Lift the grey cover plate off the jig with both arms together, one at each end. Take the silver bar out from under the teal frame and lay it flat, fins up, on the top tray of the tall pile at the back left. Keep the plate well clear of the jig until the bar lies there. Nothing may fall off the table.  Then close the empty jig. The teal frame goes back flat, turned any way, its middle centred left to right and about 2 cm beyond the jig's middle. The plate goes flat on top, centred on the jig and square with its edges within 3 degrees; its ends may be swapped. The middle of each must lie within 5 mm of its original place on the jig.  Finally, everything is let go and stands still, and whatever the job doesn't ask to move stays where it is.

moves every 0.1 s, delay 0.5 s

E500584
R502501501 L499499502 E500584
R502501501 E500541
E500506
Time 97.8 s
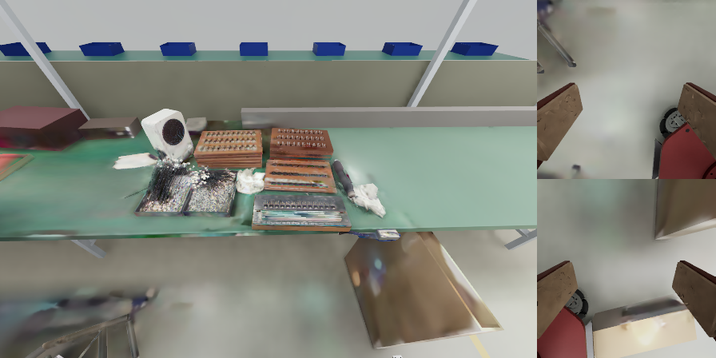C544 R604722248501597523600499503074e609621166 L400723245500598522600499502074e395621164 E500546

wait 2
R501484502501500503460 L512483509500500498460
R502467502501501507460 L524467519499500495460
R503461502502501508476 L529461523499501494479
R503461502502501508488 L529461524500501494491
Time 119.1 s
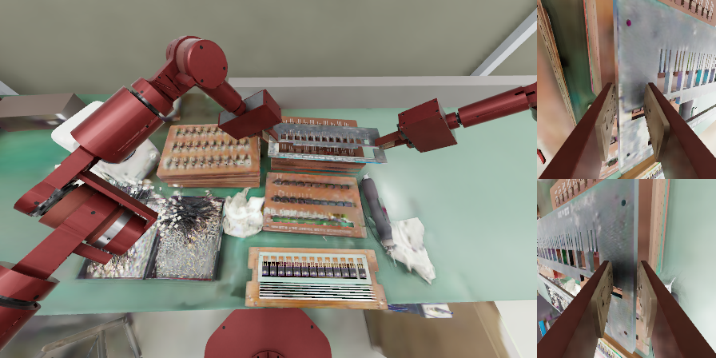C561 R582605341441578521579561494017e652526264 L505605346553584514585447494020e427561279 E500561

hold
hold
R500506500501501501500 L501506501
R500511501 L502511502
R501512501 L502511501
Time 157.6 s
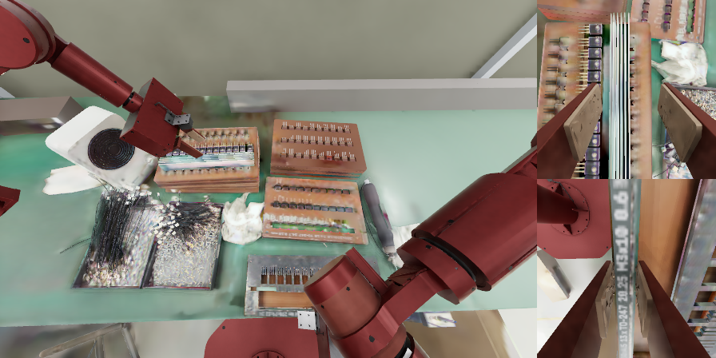C561 R530628235500600500502500600014e579529280 L459590325550587503506500400042e375549276 E500561

R500500500500499500521
R500500500500500500509
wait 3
R500497500
R500494500
R500484500
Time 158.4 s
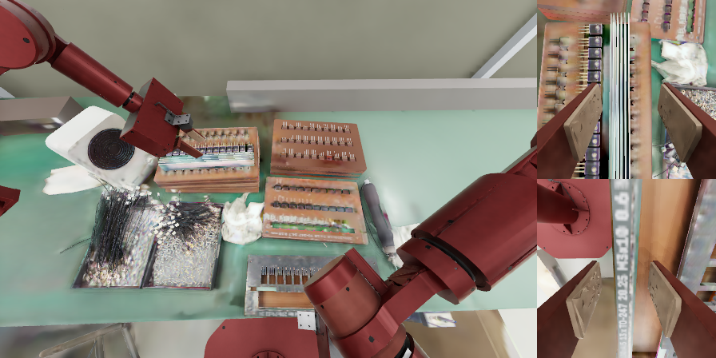C561 R530627235500600500501500600035e580529280 L459590325550587503506500400042e375549276 E500561

R500475500e507492500
R516474506e525489503
R533475510
R539475513
R537475513
R538475513
R538475513
R538475513e545428463
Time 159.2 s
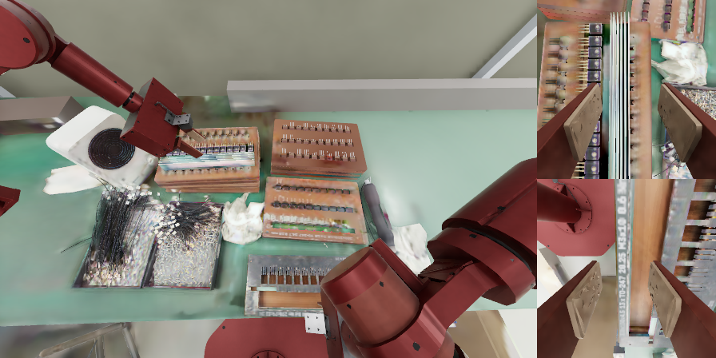C560 R529616233500600499500501600035e581523278 L454589321550587503507500400042e369548271 E500561

R537476512e533401442
R522484510
R506494504
hold
hold
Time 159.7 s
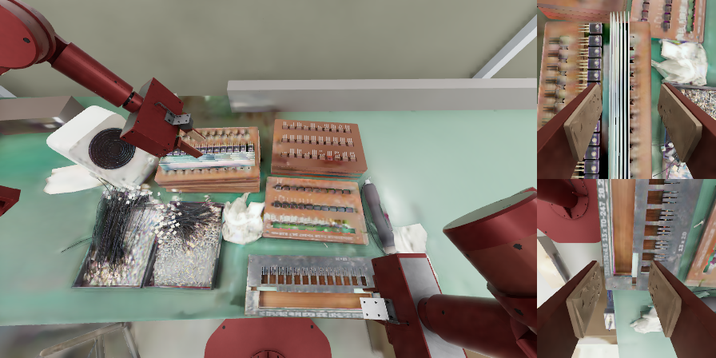C560 R549603239500600499499501600035e607510274 L454589321550587503507500400042e369548271 E500561

hold
hold
hold
hold
hold
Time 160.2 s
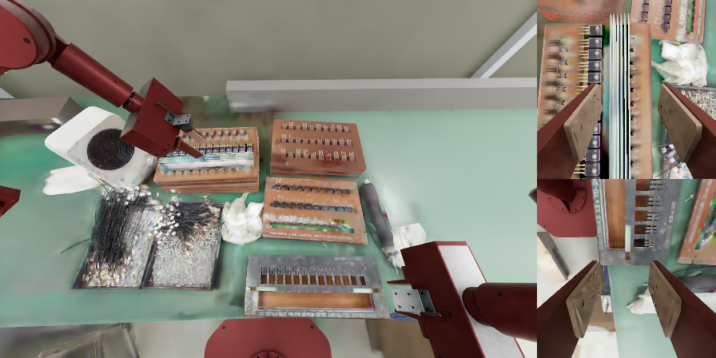C561 R562599245500600500501500600035e620489263 L460590325550587503506500400042e375549276 E500561

hold
hold
hold
hold
hold
